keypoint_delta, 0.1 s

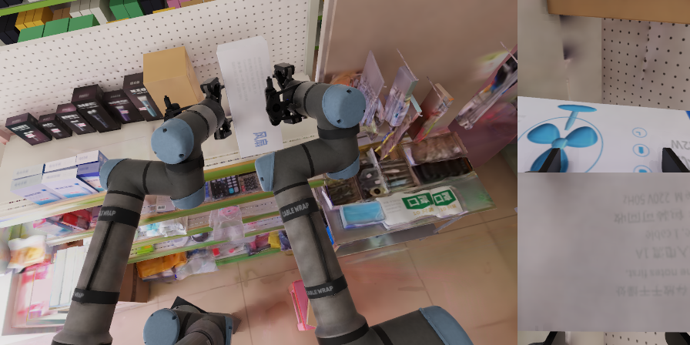R -9 627 558, -43 60 68, -12 -78 61, 88. L -145 628 532, 19 59 79, -12 -78 61, 88. Camera 868, -8 89 44, 100 9 0

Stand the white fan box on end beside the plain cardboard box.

R482508515496492514498483502 L492508516502483503499492515
